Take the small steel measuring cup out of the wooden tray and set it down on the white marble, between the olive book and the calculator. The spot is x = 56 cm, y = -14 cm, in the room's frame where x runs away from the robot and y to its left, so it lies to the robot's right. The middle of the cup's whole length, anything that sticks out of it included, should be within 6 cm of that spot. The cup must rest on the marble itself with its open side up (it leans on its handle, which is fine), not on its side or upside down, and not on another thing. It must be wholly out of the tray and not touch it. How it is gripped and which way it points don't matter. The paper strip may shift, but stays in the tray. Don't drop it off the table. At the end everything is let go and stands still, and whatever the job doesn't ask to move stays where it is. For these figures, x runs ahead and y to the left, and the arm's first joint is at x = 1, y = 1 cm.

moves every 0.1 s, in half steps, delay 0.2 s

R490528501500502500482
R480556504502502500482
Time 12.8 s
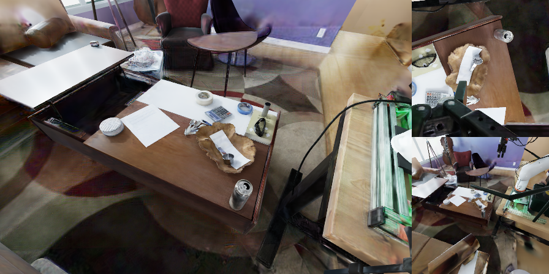C550 R580482346490598483434481427088e678433283

R480556504502502500486
R474570503502504498495
R470576503502506500500
R464586504502508500500
R470572501502508500500
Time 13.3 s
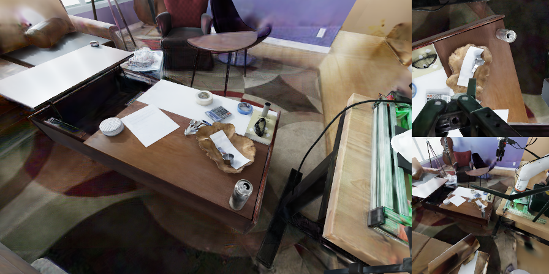C550 R577491347492598484434483427070e677433283

R468574499500508500500
R466576498500510502500
R462584498500512502500
R468570497500510502500
R468572497500510500500
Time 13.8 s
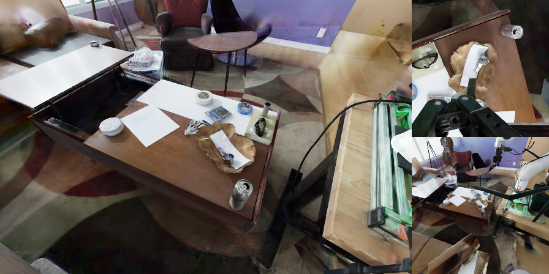C550 R572506348492599486431484429070e673430285

R466576498502512500500
R462584498502512500500
R468570497500512500500
R468574497500512500500
R464576500500512500500
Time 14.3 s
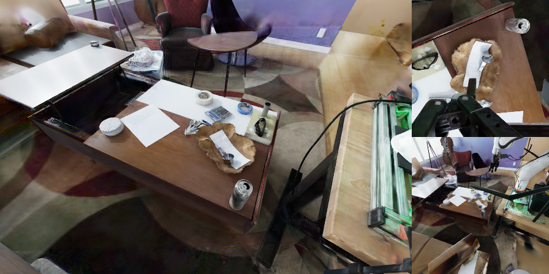C550 R568520349493599488428487432070e667427288

R460586500502514500500
R466570498500512500500
R465574496500512500500
R464578498500512500500
R460586498502514500500
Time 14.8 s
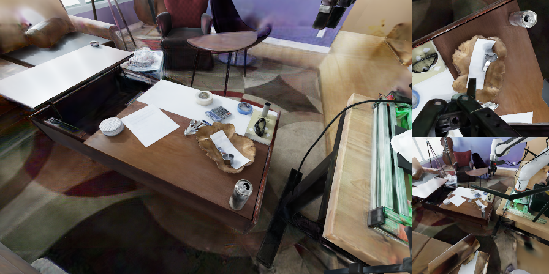C550 R563533350494599490424489436070e658423293

R468572497500512500500
R465576496500512498500
R464578498500512500500
R460586498502514500500
R468572497500512500500
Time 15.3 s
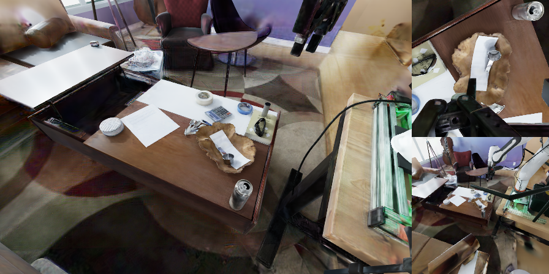C550 R558547351495600492421491440070e647421301

R468576497500512498500
R464580500500514498500
R456586501502514500500
R460570500500512500500
R458574502500512498500
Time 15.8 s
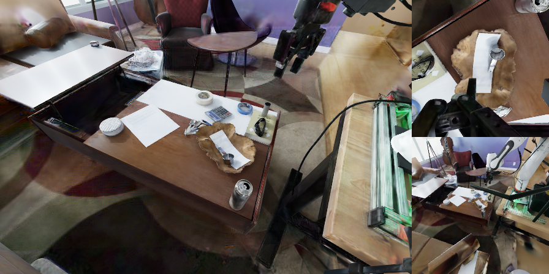C550 R554561351495600494417493444070e633420309

R456578506502512498500
R452586507502512498500
R460572506502510498500
R460578506502510498500
R459582508504510498500
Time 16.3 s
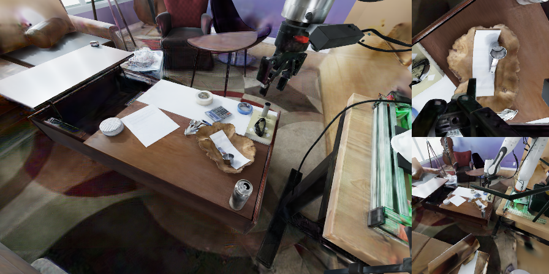C550 R549575351496600495414494449070e619424319

R455590509504510498500
R463576508504510498500
R463580510502510498500
R463584512504510498500
R459592514504510498500
